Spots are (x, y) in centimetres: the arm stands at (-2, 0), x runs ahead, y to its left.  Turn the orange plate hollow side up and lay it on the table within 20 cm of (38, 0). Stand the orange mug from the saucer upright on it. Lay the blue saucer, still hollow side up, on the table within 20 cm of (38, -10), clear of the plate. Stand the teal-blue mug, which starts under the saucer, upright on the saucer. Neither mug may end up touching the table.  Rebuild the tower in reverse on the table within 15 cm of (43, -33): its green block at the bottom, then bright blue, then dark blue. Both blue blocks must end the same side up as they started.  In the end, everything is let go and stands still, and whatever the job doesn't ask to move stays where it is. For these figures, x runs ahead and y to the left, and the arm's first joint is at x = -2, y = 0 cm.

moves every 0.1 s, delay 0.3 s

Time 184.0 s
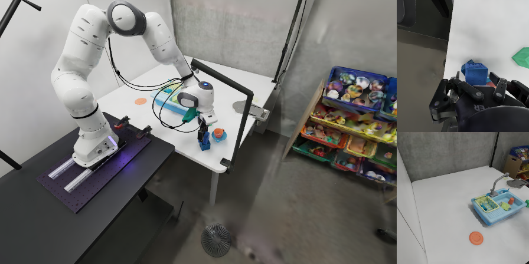C545 R508689430500600499534501594088e433538437

hold
hold
R499499500500499500460
R499499500500499500460
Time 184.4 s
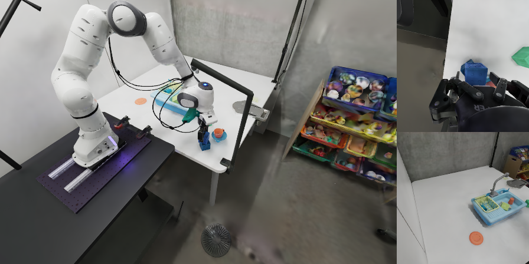C545 R508689431500600500534500594088e434538437

R499499500500500500460
R499499500500500500460
R499499500500500500460
R499499500500500500460
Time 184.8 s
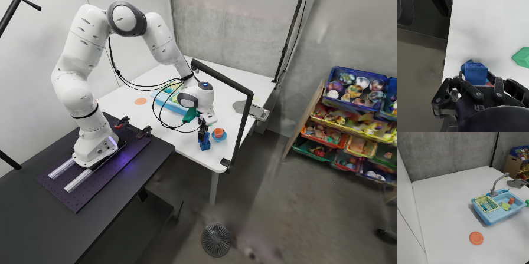C545 R508689431500600500534500594070e434538437

R499499500500500500460
R499499500500500500460
hold
hold
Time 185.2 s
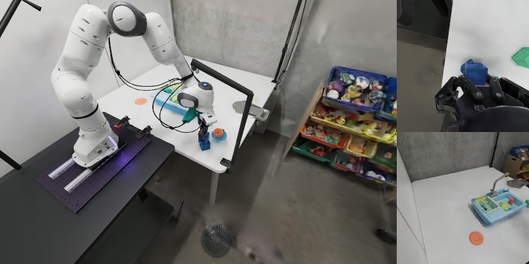C545 R508689431500600500534500594055e434537437

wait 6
R499487500
R499475500
R500465511500492500490
R500460522500485501490
R499468536499480502490
R498478543499478502490
